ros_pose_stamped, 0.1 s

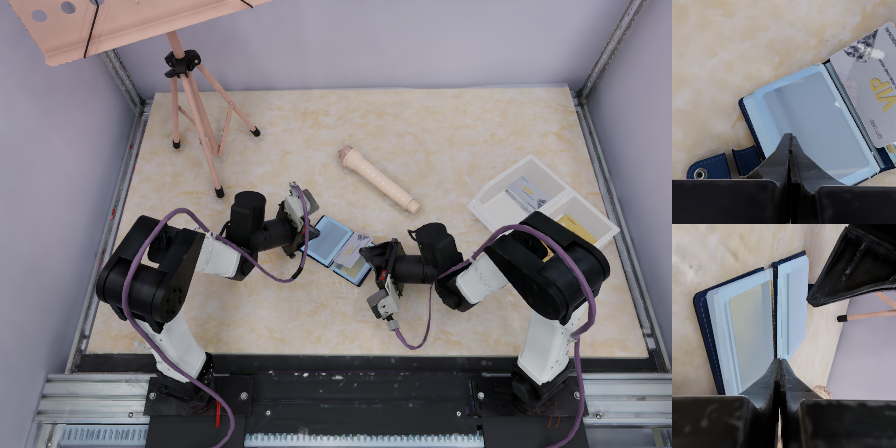R 281 -11 36, 20 90 -40, 25 34 90, 0. L 338 96 33, 47 -78 -42, -85 -52 1, 0. Camera -158 15 962, 48 3 -87, 1 -100 -3
right_pose: {position: {x: 0.2807, y: -0.0105, z: 0.0356}, orientation: {x: 0.164, y: 0.819, z: 0.549, w: 0.015}}
right_gripper: {position: 0.0005}
left_pose: {position: {x: 0.3382, y: 0.0960, z: 0.0329}, orientation: {x: 0.737, y: -0.410, z: 0.468, w: 0.266}}
left_gripper: {position: 0.0000}

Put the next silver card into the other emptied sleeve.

right_pose: {position: {x: 0.2823, y: 0.0020, z: 0.0459}, orientation: {x: 0.138, y: 0.813, z: 0.566, w: 0.011}}
right_gripper: {position: 0.0000}
left_pose: {position: {x: 0.3382, y: 0.0989, z: 0.0301}, orientation: {x: 0.742, y: -0.409, z: 0.462, w: 0.263}}
